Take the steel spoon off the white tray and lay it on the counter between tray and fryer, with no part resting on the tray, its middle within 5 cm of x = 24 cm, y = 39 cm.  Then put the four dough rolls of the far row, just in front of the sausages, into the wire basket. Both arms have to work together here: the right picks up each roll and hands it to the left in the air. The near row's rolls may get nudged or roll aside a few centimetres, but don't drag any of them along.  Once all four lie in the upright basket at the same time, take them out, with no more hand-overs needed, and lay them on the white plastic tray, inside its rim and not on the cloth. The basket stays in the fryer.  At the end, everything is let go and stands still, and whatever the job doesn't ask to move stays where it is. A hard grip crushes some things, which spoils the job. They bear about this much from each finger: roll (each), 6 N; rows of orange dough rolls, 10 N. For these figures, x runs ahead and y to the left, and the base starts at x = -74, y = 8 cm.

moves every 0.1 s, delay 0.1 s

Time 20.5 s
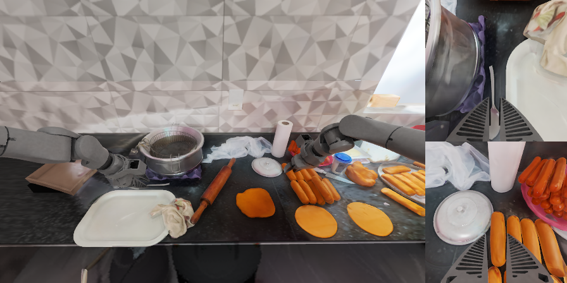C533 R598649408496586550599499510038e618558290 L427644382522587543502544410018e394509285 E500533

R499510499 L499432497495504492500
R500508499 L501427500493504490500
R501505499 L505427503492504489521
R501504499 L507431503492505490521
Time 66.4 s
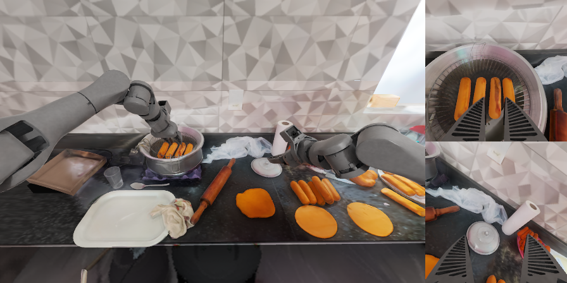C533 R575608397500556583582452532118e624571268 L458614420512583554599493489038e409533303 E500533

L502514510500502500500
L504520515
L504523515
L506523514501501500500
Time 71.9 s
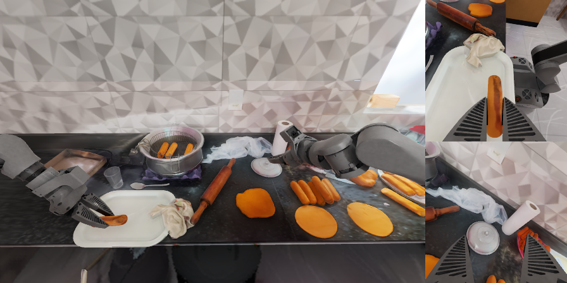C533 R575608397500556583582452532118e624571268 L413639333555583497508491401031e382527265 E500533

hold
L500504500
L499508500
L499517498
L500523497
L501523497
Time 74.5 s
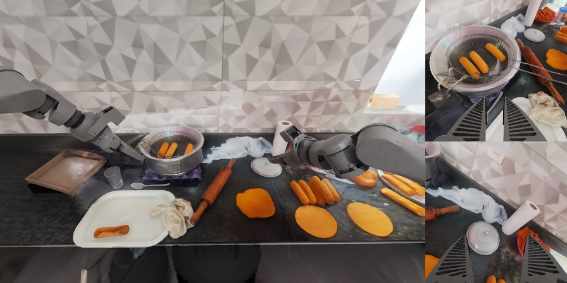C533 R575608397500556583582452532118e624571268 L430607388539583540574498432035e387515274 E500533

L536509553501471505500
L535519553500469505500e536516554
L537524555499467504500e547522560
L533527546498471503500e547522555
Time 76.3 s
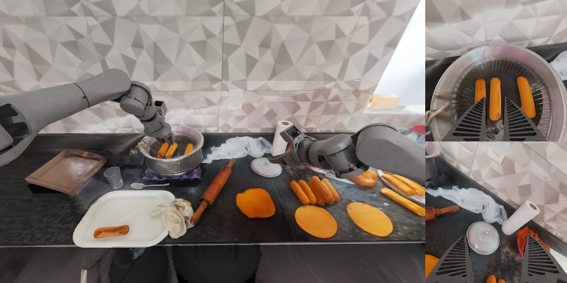C533 R575608397500556583582452532118e624571268 L448615421502583556599506487035e408523303 E500533

L501515510
L501523513499501501500
L502527512
L502526511
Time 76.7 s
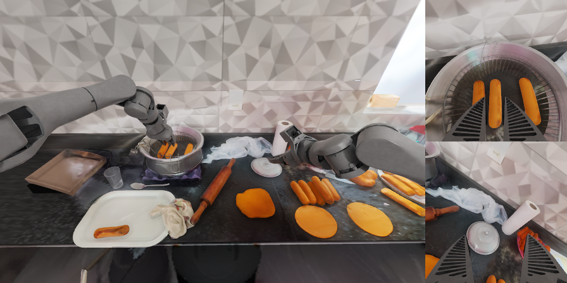C533 R575608397500556583582452532118e624571268 L448621425503583555599506486035e412525306 E500533

L502524507
L501521503
L501515500
L500512499
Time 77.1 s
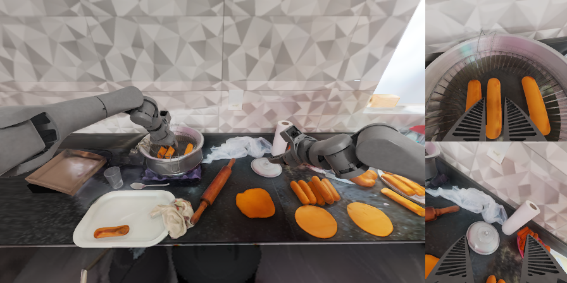C533 R575608397500556583582452532118e624571268 L449629427503583555599506486035e416528309 E500533

L500508500
L499505500
L499503500
L499502500
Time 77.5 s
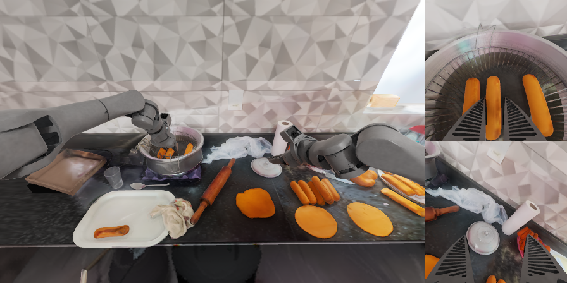C533 R575608397500556583582452532118e624571268 L449631427503583555599506486035e417529309 E500533

L499501500500500500490
L499501499500500500490
L499501499500500500495
L499501499
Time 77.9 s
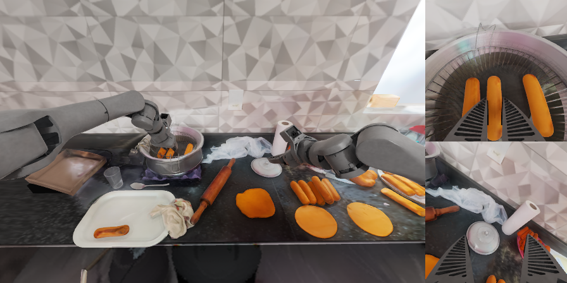C533 R575608397500556583582452532118e624571268 L449631427503583555599506486028e417529309 E500533

L500497500
L500494500
L501480499
L502467500
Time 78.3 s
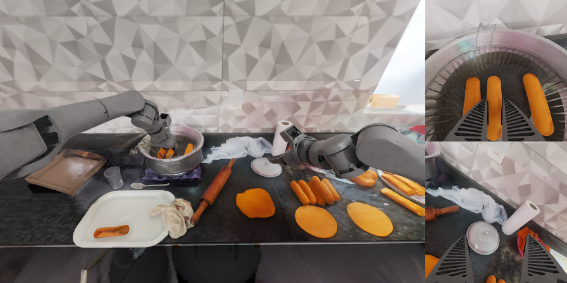C533 R575608397500556583582452532118e624571268 L449630427503584555599506486027e416528309 E500533

L502453501
L501446500500501500500
L496450491500506500500e484484489
L490458481500510499500e473487481
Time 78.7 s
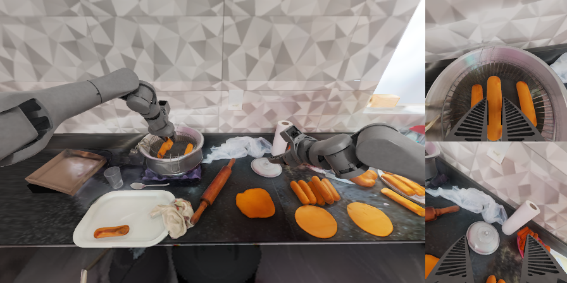C533 R575608397500556583582452532118e624571268 L450613426504584554599505484027e413522306 E500533

L478480462499516499500
L470488453499521498500
L464494445499523498500
L464496442499524498500
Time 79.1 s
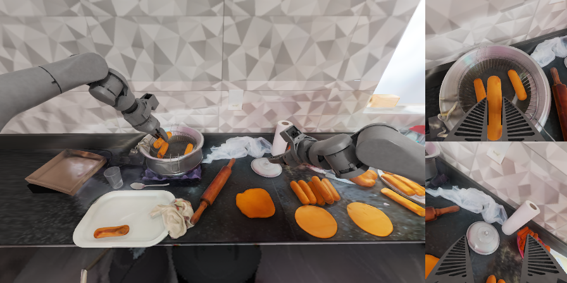C533 R575608397500556583582452532118e624571268 L444606411519584550592503460027e400518294 E500533

L464499441499525497500
L466500440499526497500e470497450
L468510440499526497500e476503456
L470520442499526498500e482508464
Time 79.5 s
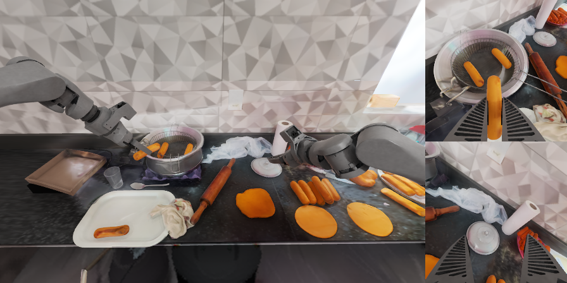C533 R575608397500556583582452532118e624571268 L432608389537584539573499432027e388517277 E500533

L473531448500524499500
L476537452500522499500
L477540452499522499500
L477540452499522500500
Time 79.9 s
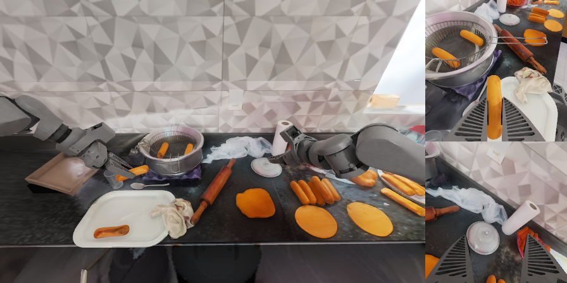C533 R575608397500556583582452532118e624571268 L423620368550584523546498411027e384521268 E500533

L478539454499522500500
L479537456499521499500
L485530467499516499500
L489523475499512500500
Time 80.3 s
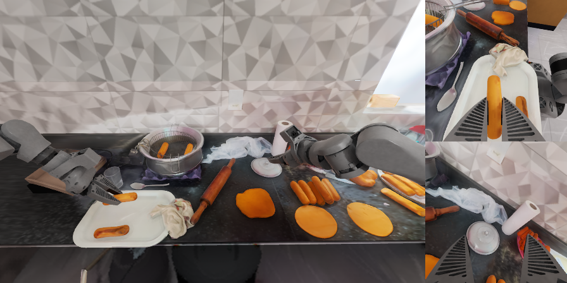C533 R575608397500556583582452532118e624571268 L415634350555584507518496402027e384526270 E500533

L495512487500506500500
L498505495
hold
hold
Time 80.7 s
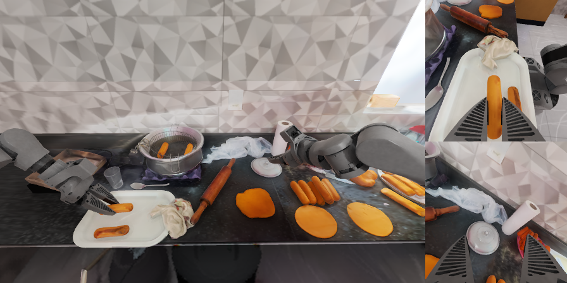C533 R575608397500556583582452532118e624571268 L413639345555584502510496401027e385528272 E500533

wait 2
L500500498
L500500496
L500504494
L499508494
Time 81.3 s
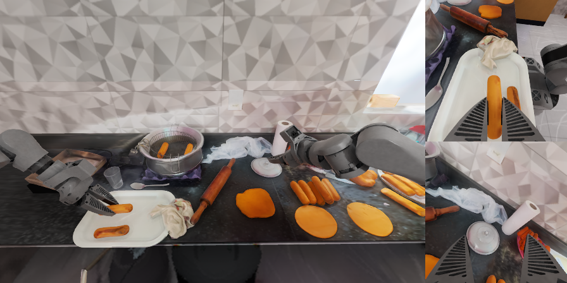C533 R575608397500556583582452532118e624571268 L413639344555584502510496401027e384528271 E500533

L500516495
L500522496
L501523497
L501520498
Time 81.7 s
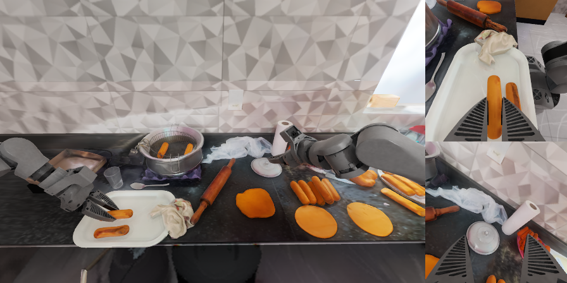C533 R575608397500556583582452532118e624571268 L412645342555584502510496401027e385530272 E500533

L502513500
L502507500e503500508
L502502501500501500506e503497507
L501494508502501500505
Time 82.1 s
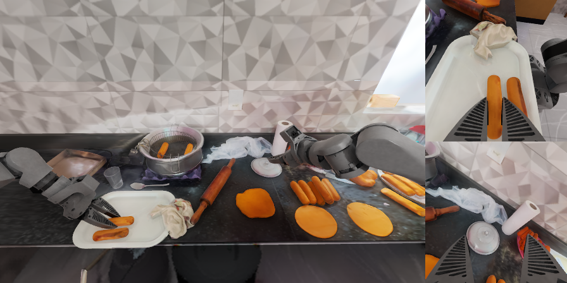C533 R575608397500556583582452532118e624571268 L413651340555584501510495401029e385532274 E500533

L501490506
L500488502
L501475505500499500500
L501464509501498500500
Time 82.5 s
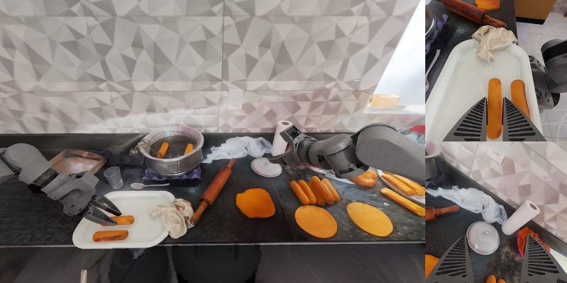C533 R575608397500556583582452532118e624571268 L413647342555583502510495401031e385530273 E500533

L506454522501492500500
L511451532501487501500
L518450546502481501500
L523452556502476500500
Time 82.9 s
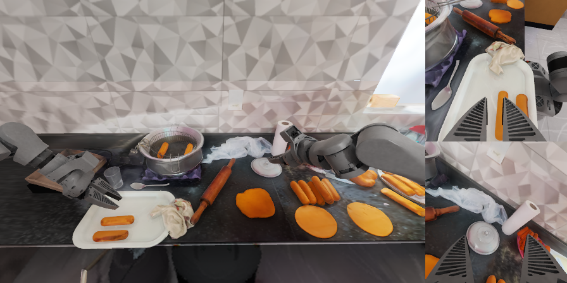C533 R575608397500556583582452532118e624571268 L416631351554584509523496403031e383524268 E500533

L525454558501474500500
L526455558501474501500
L529461558502474501500
L530468558502474501500
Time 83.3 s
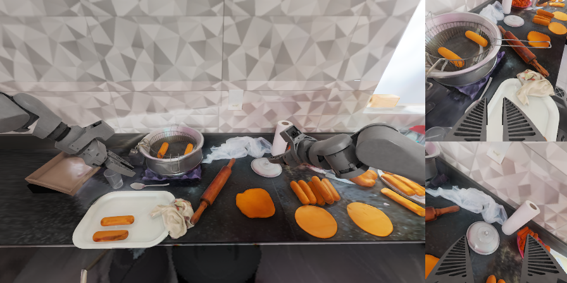C533 R575608397500556583582452532118e624571268 L425614375546584530557498418031e384518269 E500533

L532482557502473503500
L535491557502472504500
L533504553501471506505
L529511553501468508505e537509555
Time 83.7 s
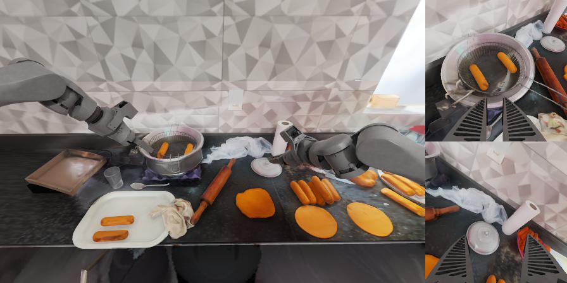C533 R575608397500556583582452532118e624571268 L435606398529583548583503445032e390515280 E500533

L521517550501466510500e544514557
L516521549502464512500e553517560
L511521541501467512500e554517555
L508519533501471512500e555515548
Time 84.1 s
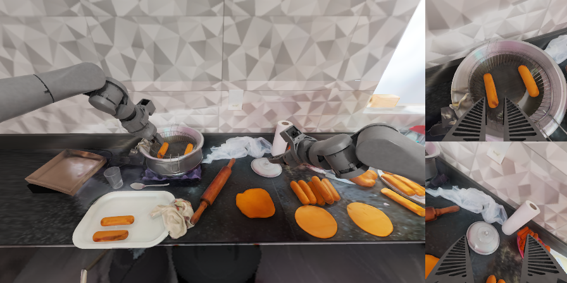C533 R575608397500556583582452532118e624571268 L438610414504583556596512475035e400518295 E500533

L508514519500481508500e541509533
L510508507500493503500
L505501503
L503500501
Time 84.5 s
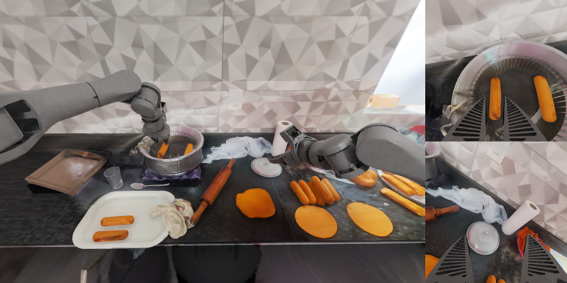C533 R575608397500556583582452532118e624571268 L440614421485582556598521496035e412521306 E500533

hold
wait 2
L500503502
L499506504
L498514510
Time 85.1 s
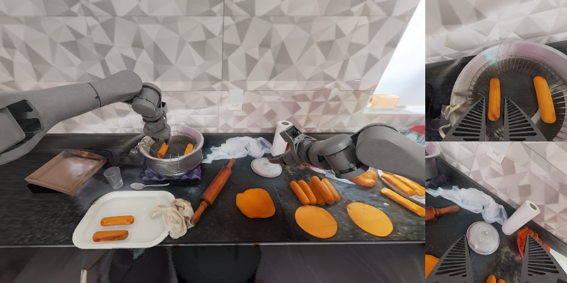C533 R575608397500556583582452532118e624571268 L440615422485582555598521496035e413522306 E500533

L497521514500501500500
L497525513
L496526512499502500500
L497523507
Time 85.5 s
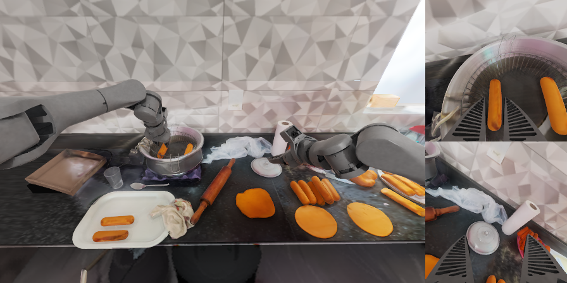C533 R575608397500556583582452532118e624571268 L438623426485582555598521495035e417524309 E500533

L498518503
L499513501
L498510501
L499506501
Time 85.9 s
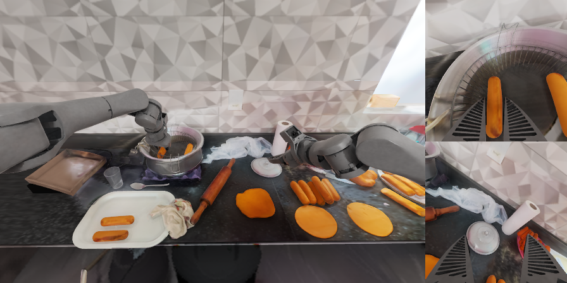C533 R575608397500556583582452532118e624571268 L437630428486582555598521494035e419526310 E500533

L499504501
hold
hold
L500499500501500500490
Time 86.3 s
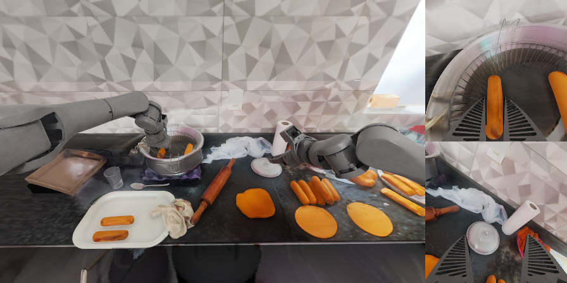C533 R575608397500556583582452532118e624571268 L437631428486582555598521494035e419527310 E500533

L500499500501500500490
L500500500500500500494
hold
L501496500
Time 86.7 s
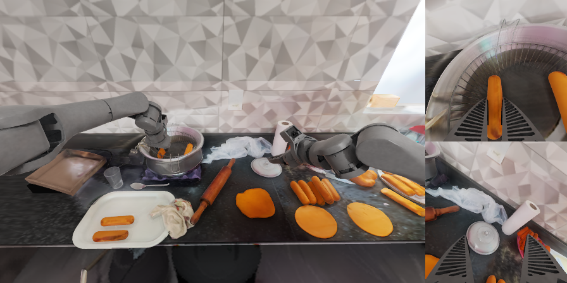C533 R575608397500556583582452532118e624571268 L437631428486582555598521495027e419527310 E500533

L502492500
L504479500
L507468500
L509455500
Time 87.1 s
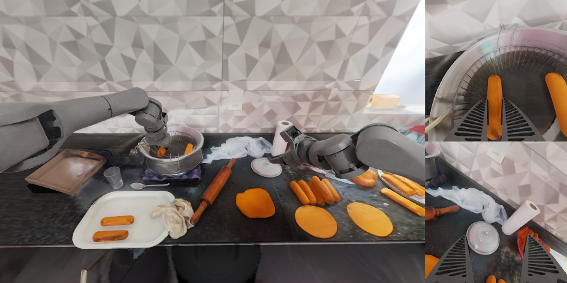C533 R575608397500556583582452532118e624571268 L438627427486582555598521494027e418525310 E500533

L509448499
L505452489500507498500
L500460479499512497500
L486475462498519496500
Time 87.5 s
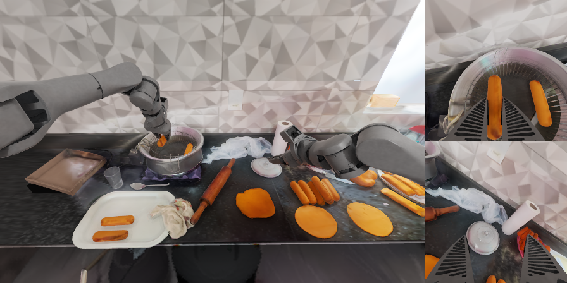C533 R575608397500556583582452532118e624571268 L442610424491583555597519488027e414518306 E500533

L481485451498525494500e441494449
L473494440497527493500e443497440
L473499435496529492500
L472505432496531492500e460499440
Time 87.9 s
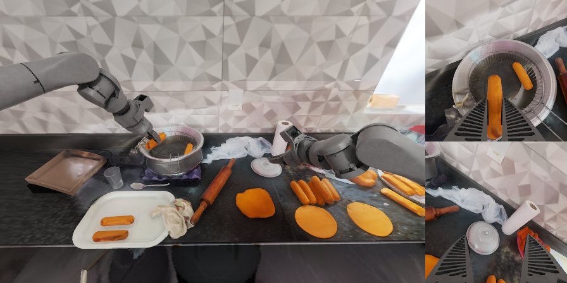C533 R575608397500556583582452532118e624571268 L437605407515584551589511457027e396515289 E500533

L472507429496534492500e466503442
L470520426496536494500e473509449
L468533423497538496500e479514459
L466548424497537499500e486518472
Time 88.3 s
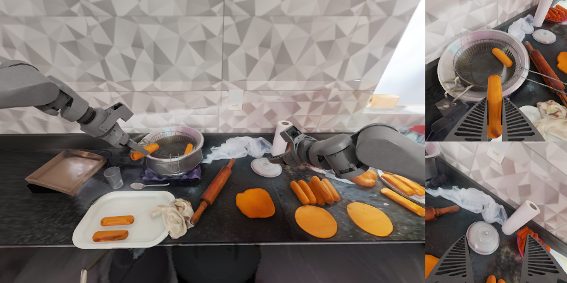C533 R575608397500556583582452532118e624571268 L430609389538583540570503428027e387516275 E500533

L465554434498533500500e493519488
L471551449499527500500
L476545459500524500500
L482538466499520500500
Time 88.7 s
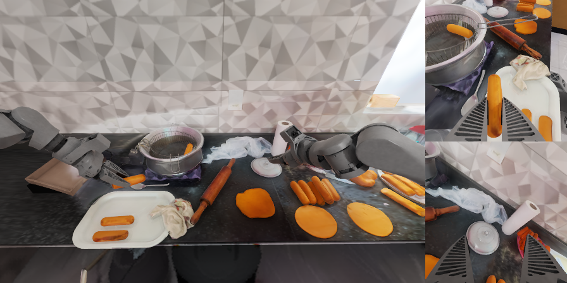C533 R575608397500556583582452532118e624571268 L418628365551584519532502405027e384523270 E500533

L485532472499517500500
L492520483500510500500
L497511490500505500500
L500504496
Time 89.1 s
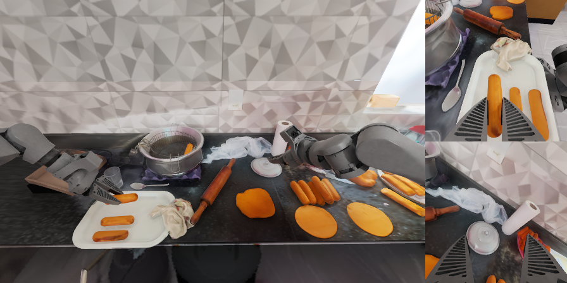C533 R575608397500556583582452532118e624571268 L413638355554584508514501401027e386528276 E500533

L500502498
hold
hold
L500505499
L499509498
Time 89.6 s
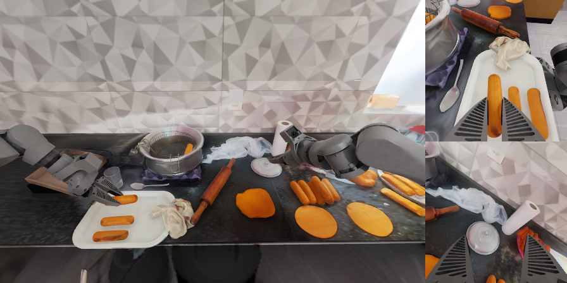C533 R575608397500556583582452532118e624571268 L413639355554584508513501401027e386529276 E500533

L499516497
L499522497500500499500
L499523497
L500521498
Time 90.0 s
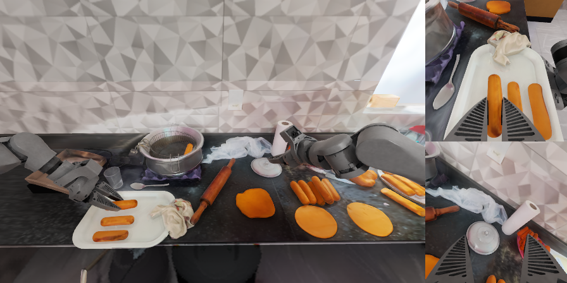C533 R575608397500556583582452532118e624571268 L412645353554584507512501401027e387531278 E500533

L502513499
L502507500
L502502502501500499505
L502500502501500499505e503496506
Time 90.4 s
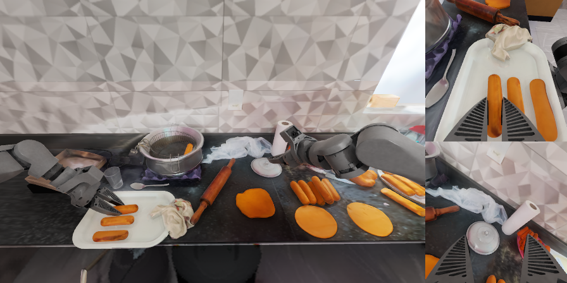C533 R575608397500556583582452532118e624571268 L412650352554584507512501401028e388534280 E500533

L502494502e501492503
L501481510
L503470509502498499500
L502462507501497500500
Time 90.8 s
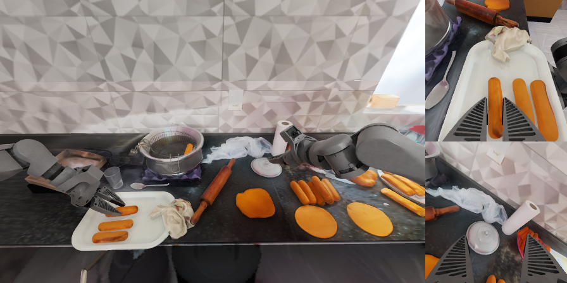C533 R575608397500556583582452532118e624571268 L412648352555583507512501401031e388531280 E500533

L507452518501491500500
L514446529501485500500
L521444542501478500500
L526445549501474500500
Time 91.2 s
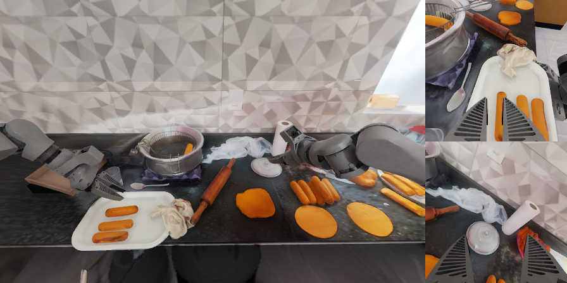C533 R575608397500556583582452532118e624571268 L416631360553584515527500404031e385523272 E500533

L529449552501472500500
L530453551501471500500
L533465553501471501500
L534475553501471502500
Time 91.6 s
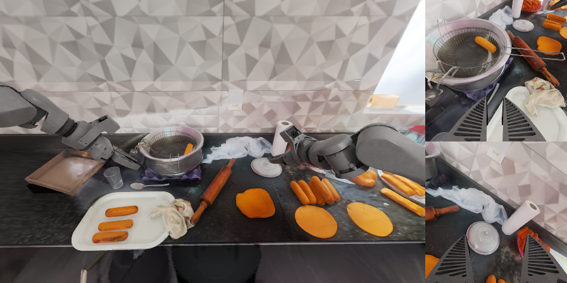C533 R575608397500556583582452532118e624571268 L427612382542583536564501423031e385516271 E500533

L538490552500472501500
L541501551500471501500
L547512546497472498506
L555516542496472494506e537518551
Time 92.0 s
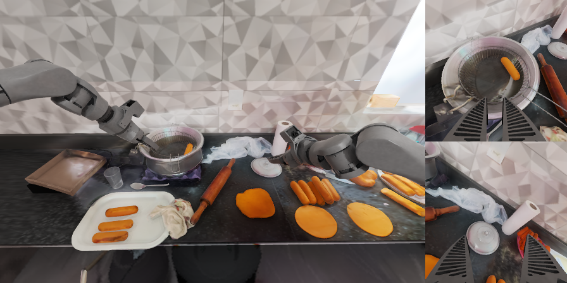C533 R575608397500556583582452532118e624571268 L439607402526582551588502453032e393514284 E500533

L561519535495474490500e537523546
L563523527494477487500e535526539
L548520517496485490500
L533513512497490493500
